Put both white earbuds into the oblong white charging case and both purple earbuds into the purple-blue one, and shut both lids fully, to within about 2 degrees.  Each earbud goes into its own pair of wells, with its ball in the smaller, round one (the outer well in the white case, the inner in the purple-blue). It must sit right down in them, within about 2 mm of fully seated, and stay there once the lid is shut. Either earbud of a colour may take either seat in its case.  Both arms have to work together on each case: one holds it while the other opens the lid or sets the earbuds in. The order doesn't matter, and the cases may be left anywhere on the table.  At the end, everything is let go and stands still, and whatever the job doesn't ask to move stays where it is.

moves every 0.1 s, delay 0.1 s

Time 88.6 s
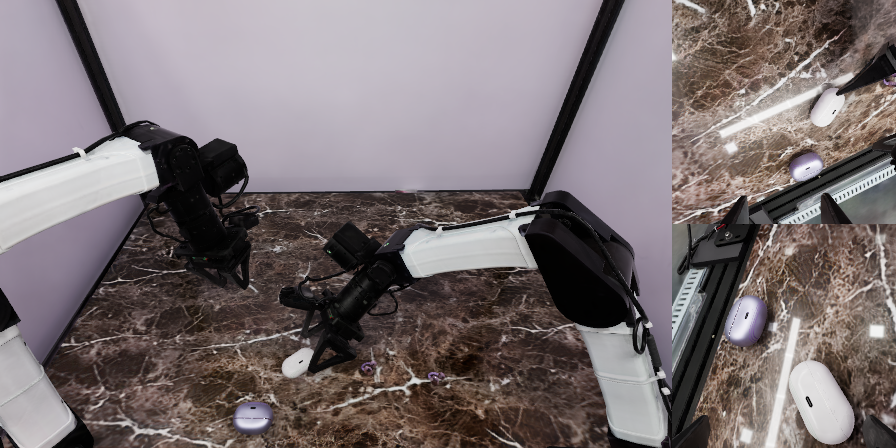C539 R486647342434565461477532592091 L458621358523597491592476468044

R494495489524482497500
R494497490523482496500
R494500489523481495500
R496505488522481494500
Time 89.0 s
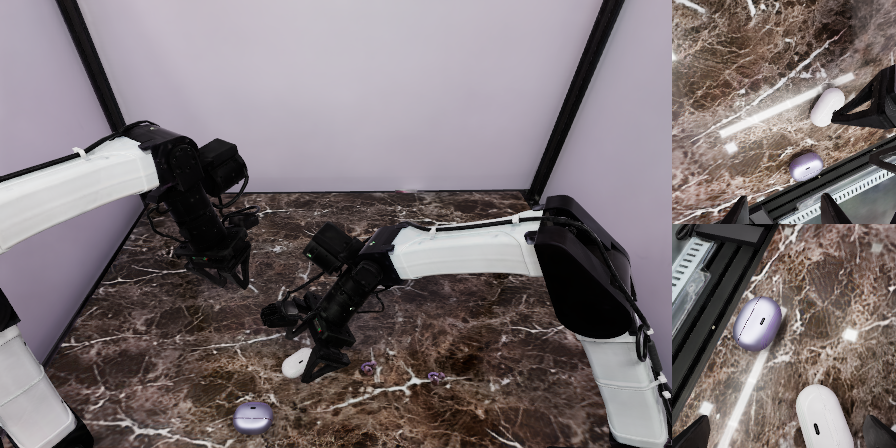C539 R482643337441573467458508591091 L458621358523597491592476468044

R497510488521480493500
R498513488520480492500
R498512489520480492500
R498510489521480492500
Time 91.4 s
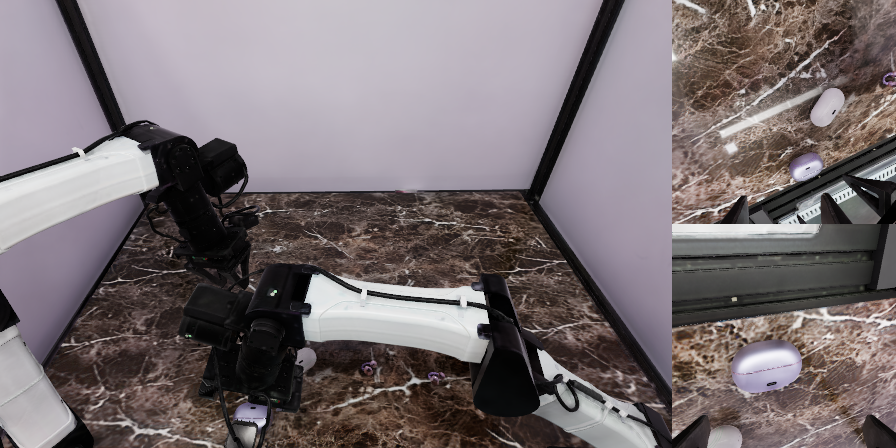C539 R466643320471596501404471503091 L458621358523597492592476468044

R510508501502499494500
R509508501501499495500
R506506500501499496500
R503504500
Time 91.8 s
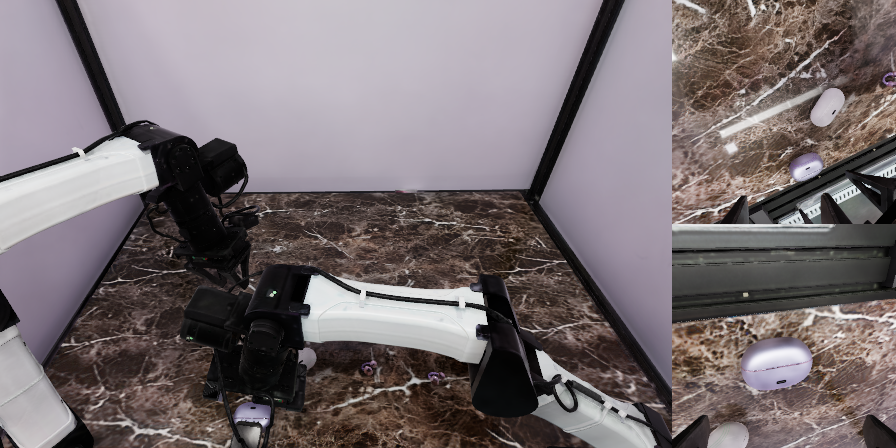C539 R469645320475597502403475502091 L458621358523597492592476468044

R501503499
R499500499
R498497499
R497495499
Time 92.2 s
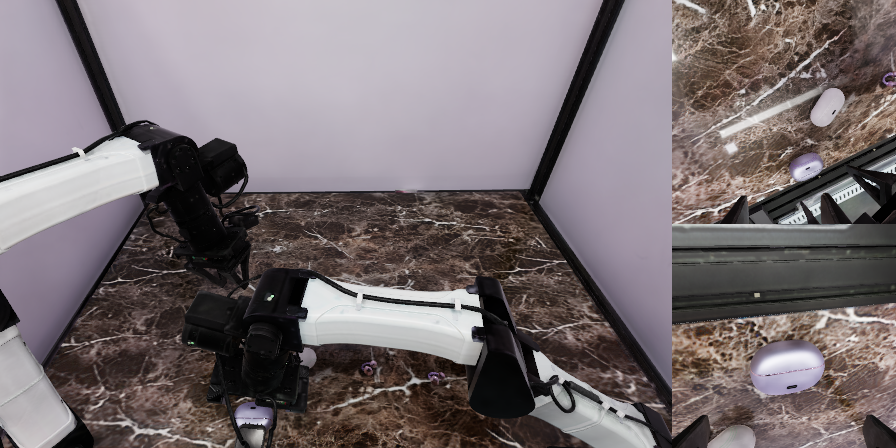C539 R470647320477597502403477502091 L458621358523597492592476468044

R497496500
R498496500
hold
hold
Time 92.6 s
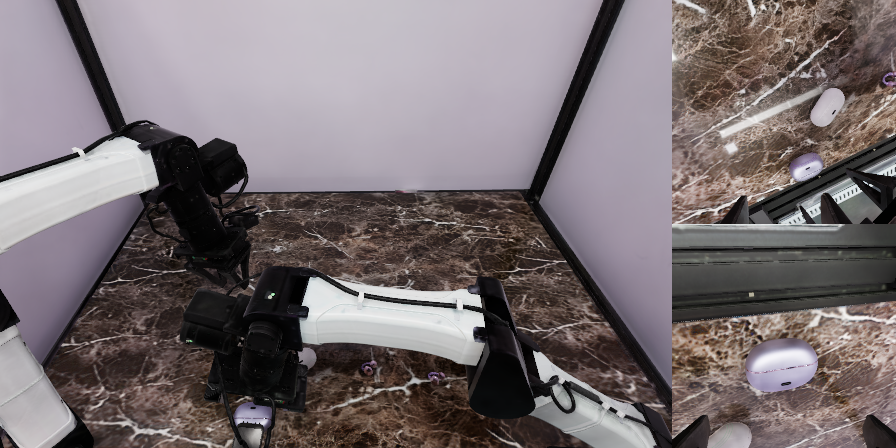C539 R469645320476597502403476502091 L458621358523597492592476468044

hold
R498511500499501499500
R496520500
R494525501499502498500
R493528501
R494527501
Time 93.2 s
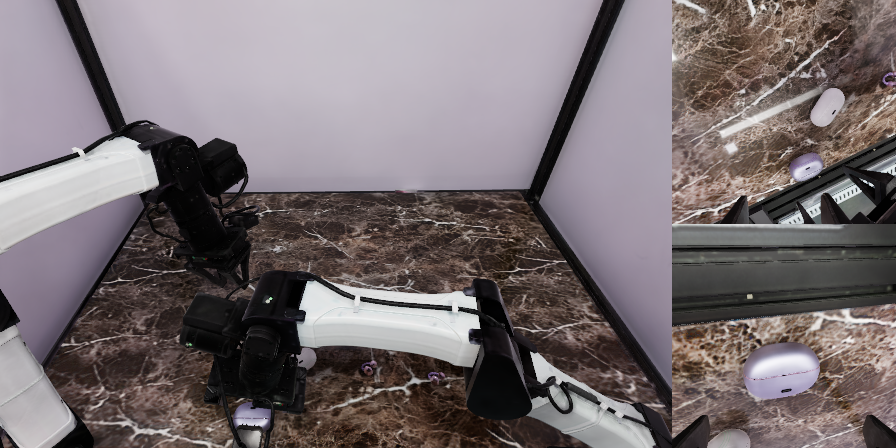C539 R468650320478598502402478502091 L458621358523597492592476468044

R493519501
R492510501
R494511501
R496515500
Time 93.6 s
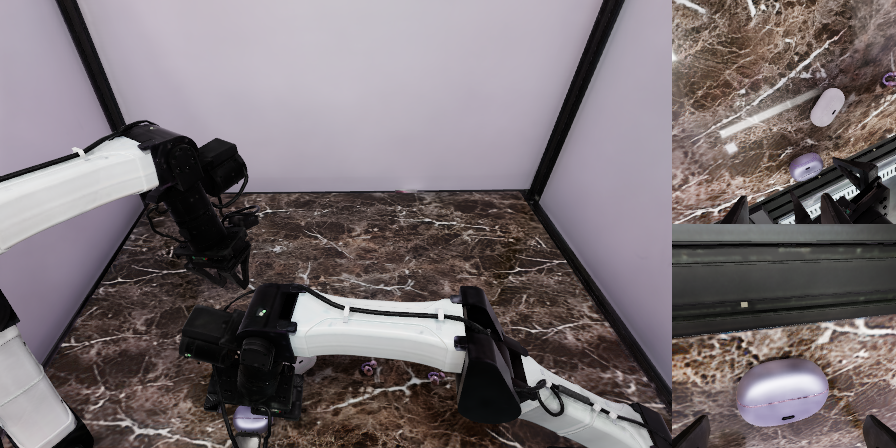C539 R467653321477597502403477502091 L458621358523597492592476468044

R497518500
R497519500
R498517500
R500515500
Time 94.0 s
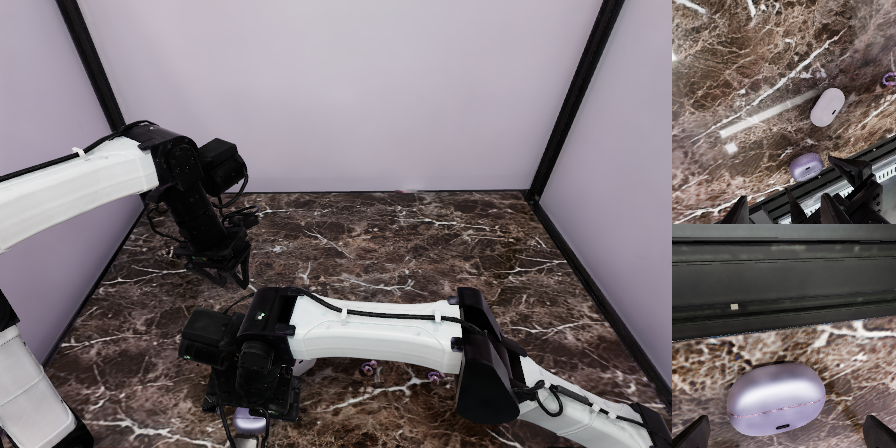C539 R466656321476597502403476502091 L458621358523597492592476468044

R500512500
R500510500500502499494
R500508500500502499494
R500508500500502499488
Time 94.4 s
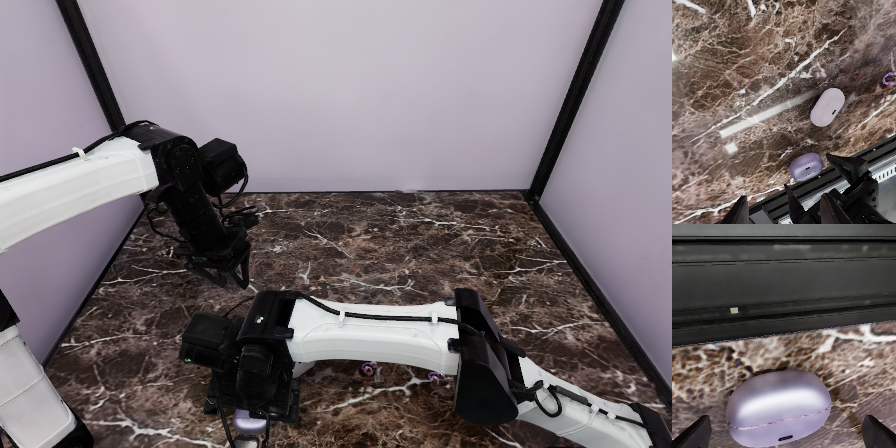C539 R466657321477597502403477502086 L458621358523597492592476468044

R500507500500501499488
R500506500500501499488
R501503500500501499488
R500500500500500500488
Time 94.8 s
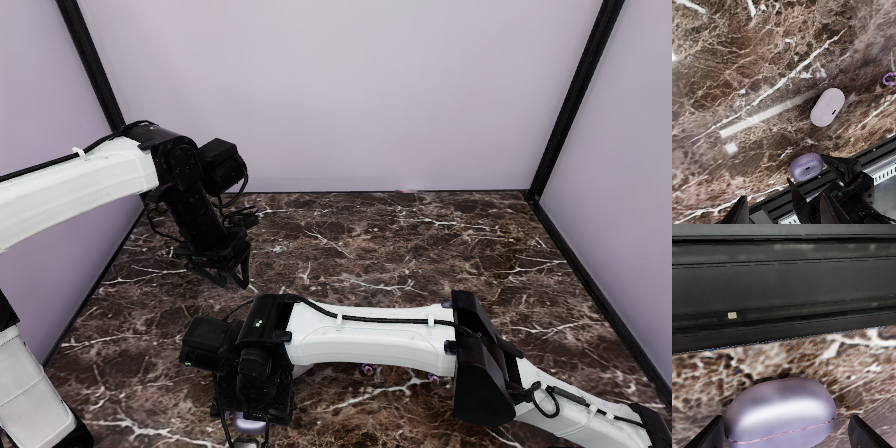C539 R466659321478598502402478503069 L458621358523597492592476468044

R500498500500500500488
R500498500500500501488
R500498500500500501494
R500498500500500500494
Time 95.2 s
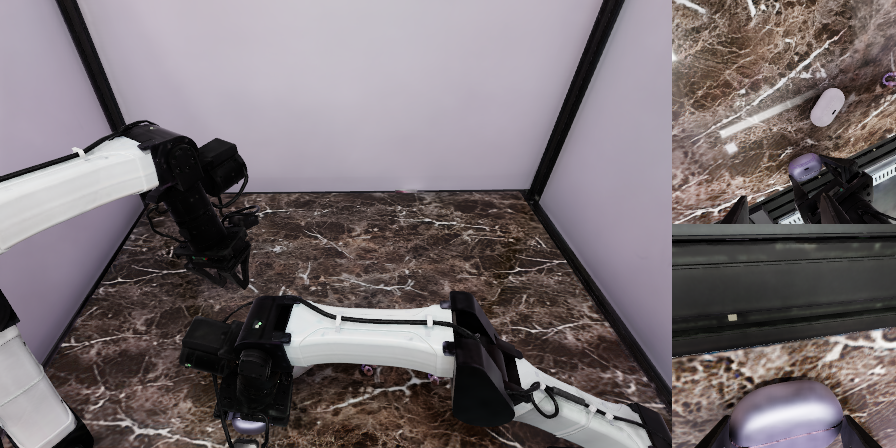C539 R466659321478598502402478503064 L458621358523597492592476468044

R500498500500500500494
R500498500500500500504
R500498500
R500498500
R500498500
R500498500
R500498500
R500498500
R499498500
hold
